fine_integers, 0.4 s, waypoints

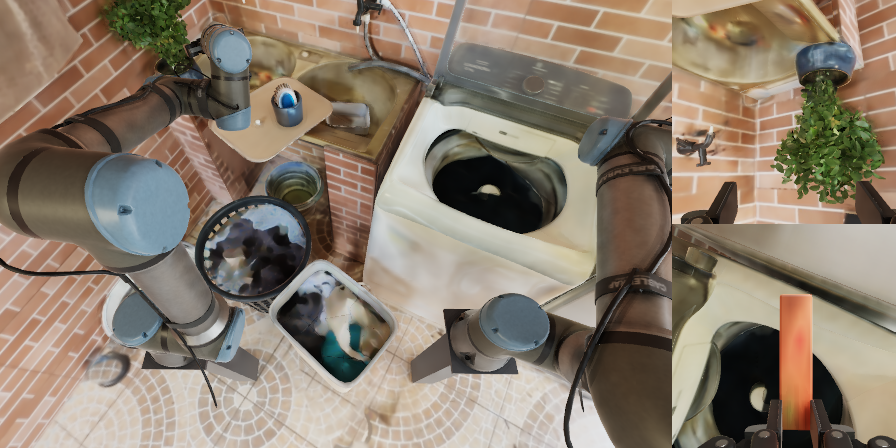R 309 -645 1070, 30 -12 -95, -95 1 -30, 21. L 662 307 1150, 77 43 -47, -49 87 1, 79. Camera -181 -37 1699, 49 2 -87, 2 -100 -2
30939,-64489,106962,-20785,21298,-4502,2115,66153,30661,115039,-5170,20045,3203,7908

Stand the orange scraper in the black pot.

40420,-51098,107750,-18258,20368,-4236,13,66167,30670,115015,-5155,20038,3213,7876
